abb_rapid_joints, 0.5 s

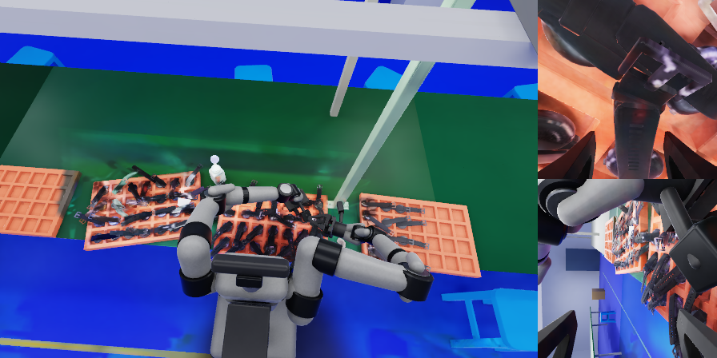R joints -39 100 -72 -117 106 28 -56, 278 -199 192, 30 93 -22, 7 -25 -97, 66. L joints -53 -1 -81 -76 -31 15 -72, 395 -134 41, 0 0 -100, -55 84 0, 45. Camera -126 -37 1303, 46 2 -89, 9 -100 2
T_ROB_R: MoveAbsJ [-39.0,100.4,-72.5,-117.0,106.1,28.2,-56.0], vmax, fine, tool0;
T_ROB_R: g_MoveTo 66.2;
T_ROB_L: MoveAbsJ [-53.1,-0.9,-80.6,-76.0,-31.0,14.8,-72.4], vmax, fine, tool0;
T_ROB_L: g_MoveTo 44.9;

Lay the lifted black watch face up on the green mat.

T_ROB_R: g_MoveTo 66.4;
T_ROB_L: MoveAbsJ [-53.1,-0.9,-80.6,-76.0,-31.0,14.5,-72.4], vmax, fine, tool0;
T_ROB_L: g_MoveTo 5.6;
